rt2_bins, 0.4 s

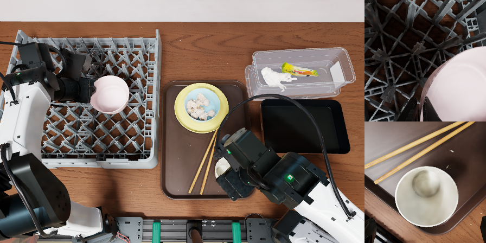R 157 -106 137, 18 17 -97, 68 -74 0, 91. L 394 306 139, 43 -25 -87, -21 -96 18, 5. Camera 63 33 793, 33 0 -94, 1 -100 0

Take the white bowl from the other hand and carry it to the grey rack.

0 128 128 128 128 128 128 0 128 128 128 128 127 128 255
